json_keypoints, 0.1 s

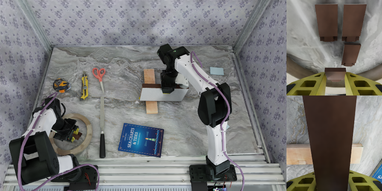R 373 -104 127, -1 13 -99, -100 -4 1, 22. L 165 328 42, -2 -18 -98, 94 -33 4, 20. Camera -144 3 971, 49 0 -87, 0 -100 0
{"right": {"points": [374.0, -119.2, 246.4, 393.7, -103.1, 127.3, 351.8, -105.0, 127.5]}, "left": {"points": [168.2, 349.5, 159.7, 184.1, 321.6, 42.3, 146.5, 334.6, 40.9]}}

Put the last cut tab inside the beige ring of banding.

{"right": {"points": [375.0, -118.3, 241.6, 383.8, -102.6, 122.5, 363.8, -103.5, 122.6]}, "left": {"points": [169.3, 351.8, 146.1, 172.7, 331.4, 27.5, 153.7, 338.1, 27.5]}}
